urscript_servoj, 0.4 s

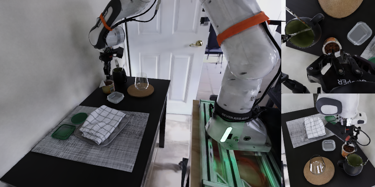R joints -14 36 -7 -97 9 138 -47, 659 -235 116, 9 2 -100, -35 94 -2, 24. Camera 170 510 521, 29 -79 -54, -95 -31 -5
servoj([-0.2524, 0.6348, -0.1157, -1.6926, 0.1574, 2.4164, -0.8216])
rq_move(184)

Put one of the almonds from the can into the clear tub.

servoj([-0.2510, 0.7321, -0.1293, -1.5514, 0.1769, 2.3545, -0.7195])
rq_move(183)
